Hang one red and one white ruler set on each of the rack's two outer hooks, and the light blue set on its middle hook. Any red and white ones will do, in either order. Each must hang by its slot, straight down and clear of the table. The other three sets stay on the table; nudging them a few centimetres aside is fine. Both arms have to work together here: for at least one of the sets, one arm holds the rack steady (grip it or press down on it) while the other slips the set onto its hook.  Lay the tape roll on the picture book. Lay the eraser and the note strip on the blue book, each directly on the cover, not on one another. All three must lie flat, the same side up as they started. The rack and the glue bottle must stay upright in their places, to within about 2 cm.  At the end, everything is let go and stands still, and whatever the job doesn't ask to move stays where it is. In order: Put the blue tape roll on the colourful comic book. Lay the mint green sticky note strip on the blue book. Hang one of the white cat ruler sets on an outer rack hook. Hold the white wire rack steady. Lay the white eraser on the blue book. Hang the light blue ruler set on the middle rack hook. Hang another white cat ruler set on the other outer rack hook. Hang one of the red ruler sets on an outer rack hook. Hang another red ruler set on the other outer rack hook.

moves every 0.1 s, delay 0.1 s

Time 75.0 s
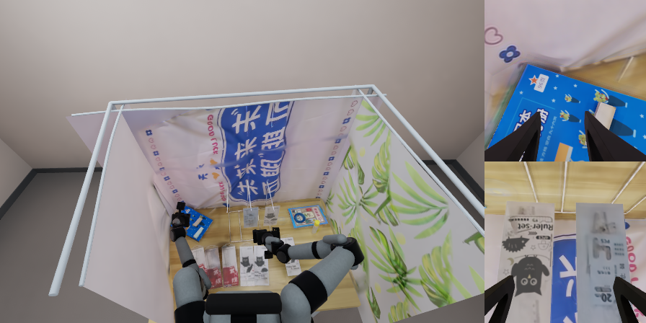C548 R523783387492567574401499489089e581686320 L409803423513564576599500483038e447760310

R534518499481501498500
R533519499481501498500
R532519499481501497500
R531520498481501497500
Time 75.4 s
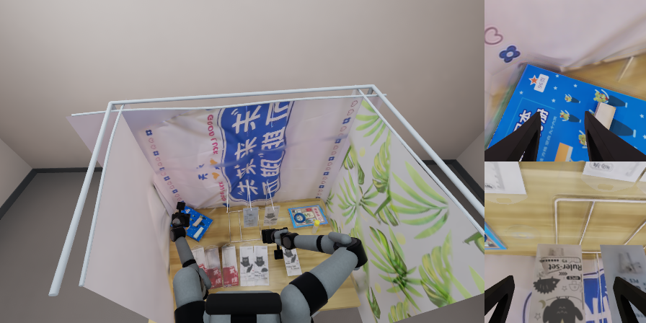C548 R536792385494586551400499490089e582684319 L409803423513564576599500483038e447760310

R529520498481501498500
R525520498481500499500
R525523495481500499500
R525524494481500499500
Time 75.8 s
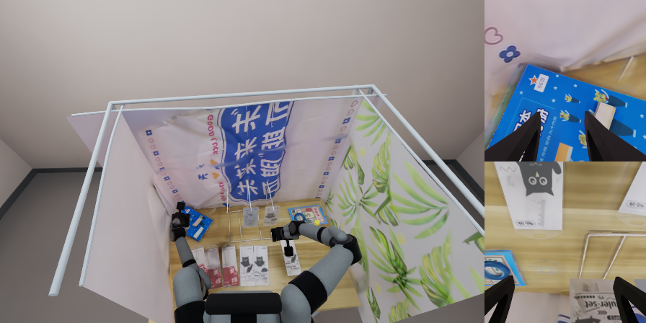C548 R550799385498596527400500491089e579686323 L409803423513564576599500483038e447760310

R522526495483500499500
R518525497486500499500
R509519496490499499500
R502518497495499500500
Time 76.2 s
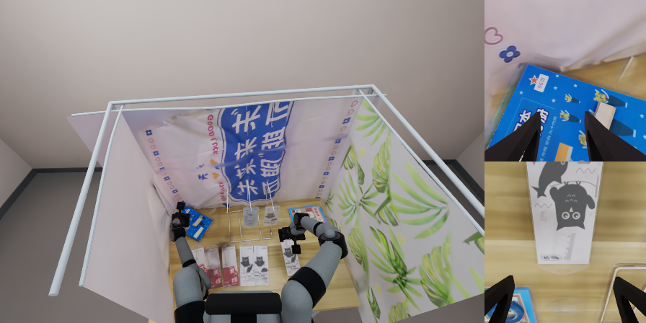C548 R560808383500600505400500492089e573694329 L409803423513564576599500483038e447760310

R499517500
R500518499499499500500
R501514499
R500511501499500499500
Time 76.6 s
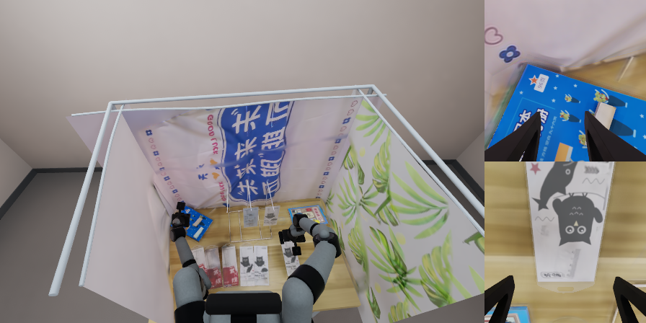C548 R560814382499600501400499492089e570700331 L409803423513564576599500483038e447760310

R500508502
R500507501
R500507499
R501507500
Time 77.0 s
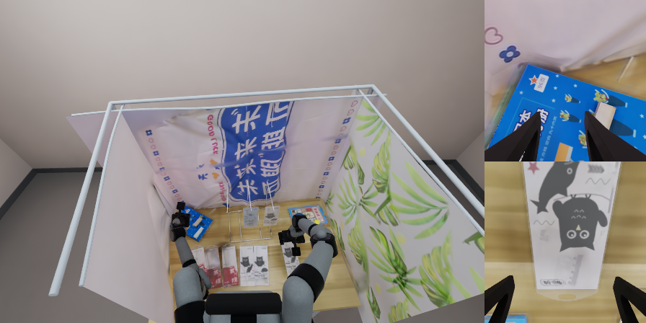C548 R560817382500600500400500492089e569703332 L409803423513564576599500483038e447760310

R500506501499499500500
R500505502
R499503501
R499502500
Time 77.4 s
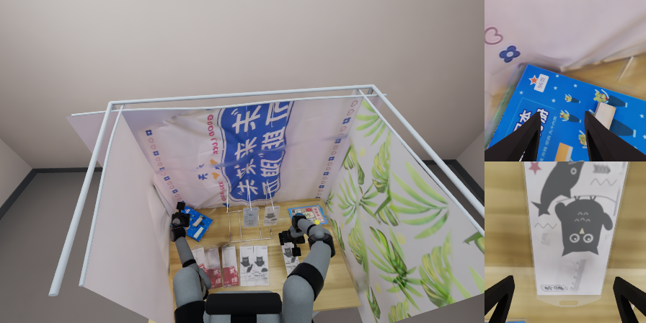C548 R561819383500600499400500491089e567705333 L409803423513564576599500483038e447760310

hold
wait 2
R498506501
R497511501
R495513500
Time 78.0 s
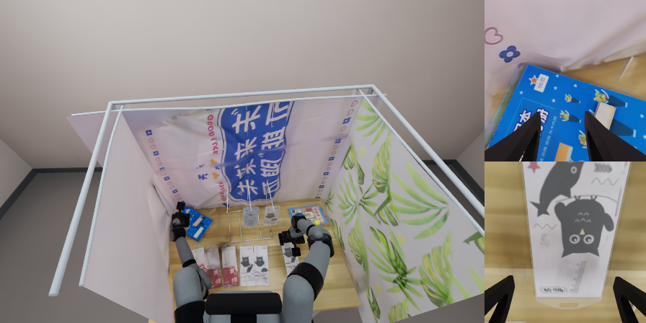C548 R561820383500600499400500491089e566706333 L409803423513564576599500483038e447760310

R495511500
R497508502
R498506502
R499505502
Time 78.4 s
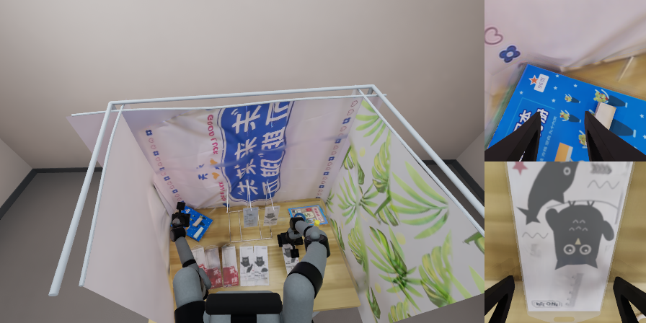C548 R559824382500600498400500491089e564709334 L409803423513564576599500483038e447760310

R499506501
R499506501
R499506501
R499503501
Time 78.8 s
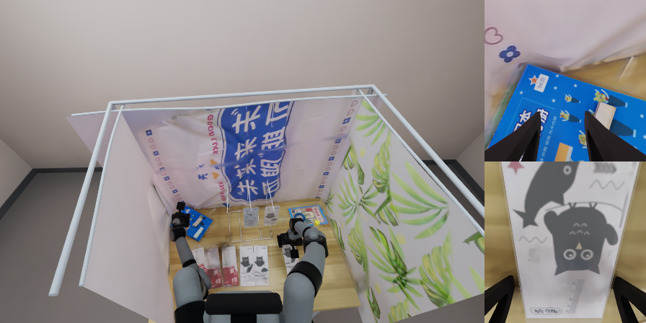C548 R559826382500600498400500491089e563711334 L409803423513564576599500483038e447760310

R499503501
R499504501502499500495
R499503501502500500495
R500503502502500499492
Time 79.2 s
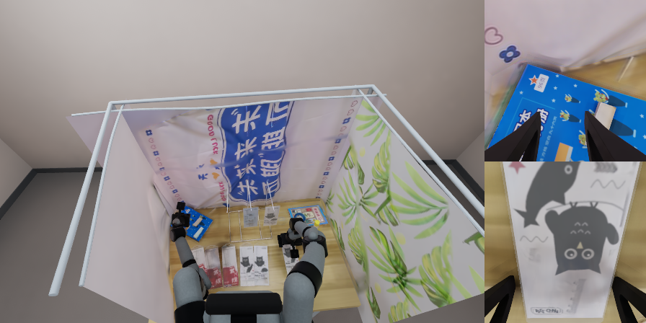C548 R560826383500600498400500491086e563711334 L409803423513564576599500483038e447760310

R497503502501500500492
R497503501501500500492
R496503499500499500492
R498503499500500500492
